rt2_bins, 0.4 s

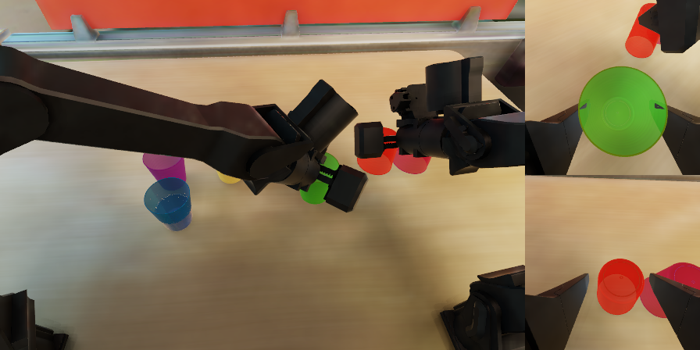R 339 -275 87, 75 2 -66, 4 -100 2, 71. L 254 -113 81, 48 -45 -75, -62 -78 7, 67. Camera -55 -1 465, 63 -3 -77, -5 -100 0

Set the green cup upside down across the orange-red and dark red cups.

0 121 144 148 159 135 123 43 137 143 148 87 158 149 75
